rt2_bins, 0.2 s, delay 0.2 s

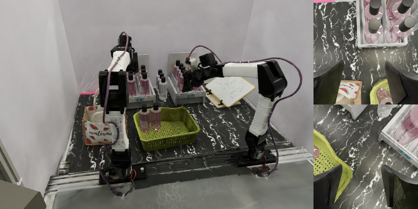R 387 -77 202, 64 55 -54, 65 -76 -1, 70. L 435 252 295, 83 0 -56, 0 -100 0, 70. Camera -653 264 776, 83 -14 -54, -16 -99 0

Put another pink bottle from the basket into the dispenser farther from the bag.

0 120 145 130 127 130 149 56 128 128 128 128 128 128 56
